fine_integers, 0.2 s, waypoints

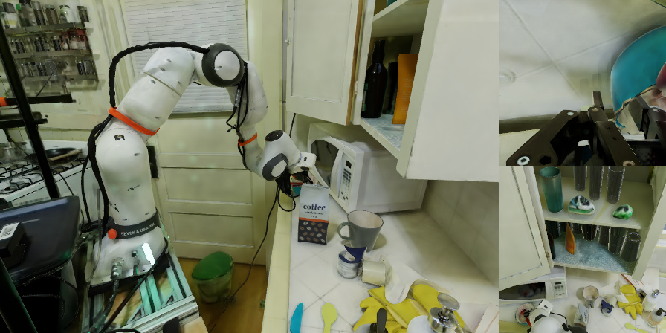R 688 26 36, 61 2 -79, 23 95 20, 33. Camera 6 -685 529, 44 82 -37, 88 -48 -4
68818,2649,3623,3770,24629,1583,3298

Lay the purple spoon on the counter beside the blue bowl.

66701,2593,6242,3829,24643,1598,3182
